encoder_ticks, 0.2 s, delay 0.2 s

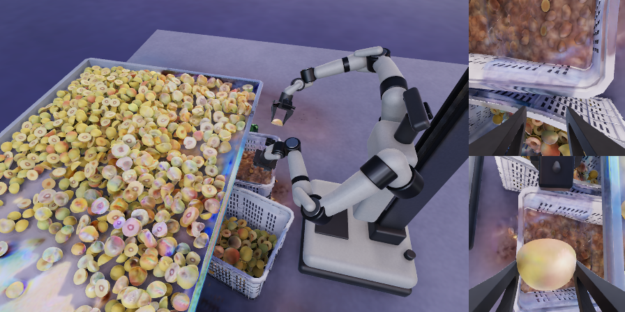R joints -73 81 -77 -100 30 -14 -56, 409 -254 512, 17 57 -80, 97 3 23, 51. L joints -43 17 -64 -109 -31 70 -64, 451 -67 383, 24 -19 -95, -97 2 -25, 38. Camera 381 799 1399, 15 -66 -74, -97 -22 1
1219,2969,1175,912,2388,1890,1410,51,1560,2241,1322,807,1699,2842,1319,38

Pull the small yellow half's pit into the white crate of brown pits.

1208,2961,1166,887,2386,1926,1427,48,1525,2370,1337,680,1737,2861,1271,39
